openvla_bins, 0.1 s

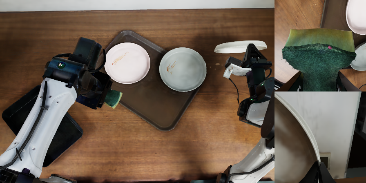R 390 -152 854, -1 -96 27, 1 -27 -96, 3. L -98 11 763, 26 22 94, 40 -91 11, 38. Camera 921, 1 -36 -93

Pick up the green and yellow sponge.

128 129 129 128 128 128 0 128 128 128 128 128 128 98
